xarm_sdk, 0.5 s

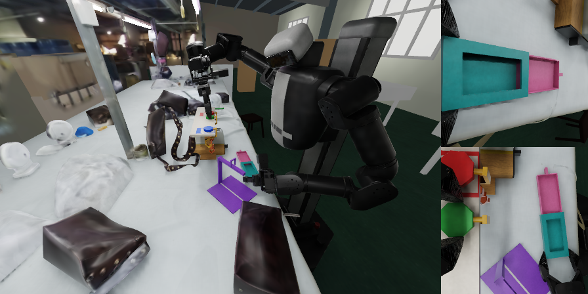R 385 -174 348, -17 2 -98, 15 99 0, 42. L 168 -36 9, -3 -82 -57, -100 4 0, 79. Camera 482 658 662, -15 -84 -52, -98 18 -1
right.set_servo_cartesian([384.6, -173.7, 347.6, -179.9, -9.9, 171.4])
right.set_gripper_position(383)
left.set_servo_cartesian([168.1, -35.7, 9.4, 179.5, -54.9, -91.8])
left.set_gripper_position(731)

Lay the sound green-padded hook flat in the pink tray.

right.set_servo_cartesian([364.9, -170.7, 363.1, -180.0, -9.9, 171.5])
right.set_gripper_position(4)
left.set_servo_cartesian([168.1, -35.7, 9.4, 179.6, -54.9, -91.8])
left.set_gripper_position(646)
